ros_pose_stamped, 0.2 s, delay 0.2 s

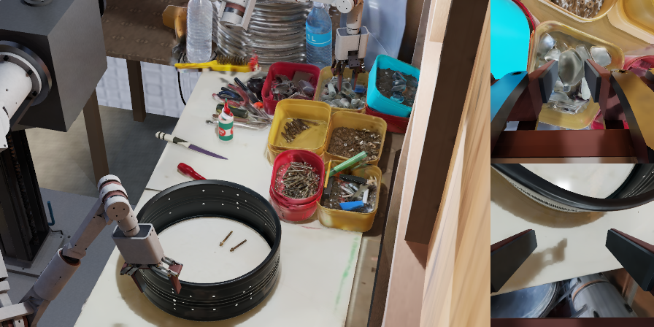R 389 -400 144, 26 1 -97, 97 -1 26, 78. L 675 465 119, -1 0 -100, -92 -39 0, 33. Camera 833 -1424 1559, -17 71 -68, 97 24 0
right_pose: {position: {x: 0.3892, y: -0.4004, z: 0.1438}, orientation: {x: 0.706, y: 0.696, z: 0.096, w: 0.090}}
right_gripper: {position: 0.0777}
left_pose: {position: {x: 0.6750, y: 0.4654, z: 0.1192}, orientation: {x: -0.834, y: 0.552, z: 0.003, w: 0.000}}
left_gripper: {position: 0.0326}

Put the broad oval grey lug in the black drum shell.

right_pose: {position: {x: 0.3895, y: -0.4006, z: 0.1441}, orientation: {x: 0.706, y: 0.696, z: 0.097, w: 0.091}}
left_pose: {position: {x: 0.6720, y: 0.4533, z: 0.1471}, orientation: {x: -0.832, y: 0.555, z: 0.001, w: -0.003}}
left_gripper: {position: 0.0000}
